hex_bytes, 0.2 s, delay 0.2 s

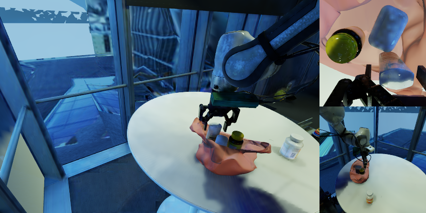R 227 359 499, 1 100 -3, -100 1 9, 72. Camera 458, 1 47 88, 100 -3 0

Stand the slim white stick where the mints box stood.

8008008007F77F6804A45
